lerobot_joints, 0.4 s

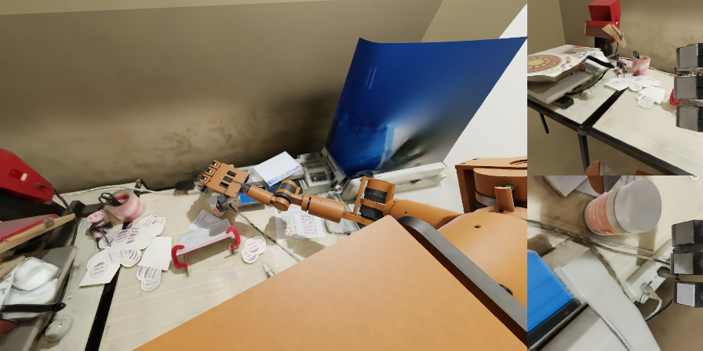R joints 135 -77 -150 -62 43 -12 -8, 570 -27 105, 0 1 -100, -98 19 0, 84, tips -131 -42 140, -186 -135 128, -165 -167 126, -139 -192 113. L joints -31 -28 1 116 -33 71 -42, -33 318 271, 45 70 -56, 89 -27 37, 93, tips -132 47 138, -185 153 123, -160 181 122, -131 205 111. Torso joints 599. Base. Head -25 48. Camera 83 -25 783, 59 -27 -76, -42 -91 0
{"right_j1.pos": 135.0, "right_j2.pos": -77.0, "right_j3.pos": -149.7, "right_j4.pos": -62.0, "right_j5.pos": 42.7, "right_j6.pos": -12.5, "right_j7.pos": -8.4, "right_grip.pos": 73, "right_thumb_x.pos": -131.0, "right_thumb_y.pos": -41.7, "right_thumb_z.pos": 140.4, "right_index_x.pos": -186.2, "right_index_y.pos": -135.2, "right_index_z.pos": 128.0, "right_middle_x.pos": -165.1, "right_middle_y.pos": -167.0, "right_middle_z.pos": 125.6, "right_ring_x.pos": -139.0, "right_ring_y.pos": -192.2, "right_ring_z.pos": 112.8, "left_j1.pos": -30.6, "left_j2.pos": -28.2, "left_j3.pos": 0.9, "left_j4.pos": 116.0, "left_j5.pos": -33.4, "left_j6.pos": 70.8, "left_j7.pos": -41.6, "left_grip.pos": 76, "left_thumb_x.pos": -131.9, "left_thumb_y.pos": 47.1, "left_thumb_z.pos": 138.1, "left_index_x.pos": -185.3, "left_index_y.pos": 152.8, "left_index_z.pos": 123.1, "left_middle_x.pos": -159.9, "left_middle_y.pos": 181.4, "left_middle_z.pos": 122.3, "left_ring_x.pos": -131.5, "left_ring_y.pos": 204.9, "left_ring_z.pos": 111.0, "t1.pos": 598.9, "forward.pos": 0.0, "left.pos": 0.0, "turn_left.pos": 0.0, "pan.pos": -25.1, "tilt.pos": 48.1}

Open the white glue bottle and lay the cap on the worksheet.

{"right_j1.pos": 135.0, "right_j2.pos": -77.0, "right_j3.pos": -149.9, "right_j4.pos": -61.7, "right_j5.pos": 42.7, "right_j6.pos": -12.8, "right_j7.pos": -8.3, "right_grip.pos": 72, "right_thumb_x.pos": -130.9, "right_thumb_y.pos": -41.8, "right_thumb_z.pos": 140.4, "right_index_x.pos": -185.9, "right_index_y.pos": -135.0, "right_index_z.pos": 128.0, "right_middle_x.pos": -164.8, "right_middle_y.pos": -166.7, "right_middle_z.pos": 125.6, "right_ring_x.pos": -138.5, "right_ring_y.pos": -191.8, "right_ring_z.pos": 113.0, "left_j1.pos": -30.6, "left_j2.pos": -28.2, "left_j3.pos": 0.9, "left_j4.pos": 116.0, "left_j5.pos": -33.4, "left_j6.pos": 70.8, "left_j7.pos": -41.6, "left_grip.pos": 76, "left_thumb_x.pos": -131.5, "left_thumb_y.pos": 47.3, "left_thumb_z.pos": 138.1, "left_index_x.pos": -185.9, "left_index_y.pos": 153.2, "left_index_z.pos": 122.8, "left_middle_x.pos": -160.2, "left_middle_y.pos": 181.7, "left_middle_z.pos": 122.1, "left_ring_x.pos": -132.0, "left_ring_y.pos": 205.4, "left_ring_z.pos": 110.7, "t1.pos": 598.9, "forward.pos": -0.1, "left.pos": 0.0, "turn_left.pos": 0.0, "pan.pos": -25.2, "tilt.pos": 48.1}
